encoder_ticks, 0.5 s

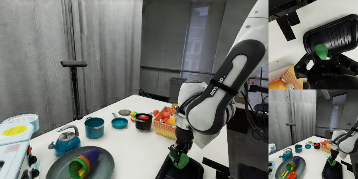R joints -7 12 -4 -151 5 163 3, 414 -83 51, -1 1 -100, 29 96 0, 50. Camera 329 422 488, 54 -80 -27, -82 -57 5
1971,2182,2005,326,2101,3907,2080,50

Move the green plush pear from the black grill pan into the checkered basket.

1939,2073,1950,444,2055,3685,2106,9
